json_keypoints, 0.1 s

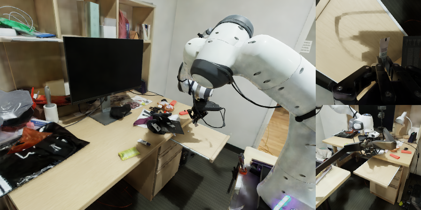R 449 -349 73, 7 -8 -99, 75 66 0, 12. Camera 178 585 590, 47 -78 -42, -83 -55 10
{"arm": {"points": [440.5, -339.4, 191.8, 437.2, -359.8, 72.5, 461.2, -338.9, 72.5]}}

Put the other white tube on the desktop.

{"arm": {"points": [475.8, -272.4, 204.1, 478.2, -287.1, 84.6, 490.5, -271.2, 84.6]}}
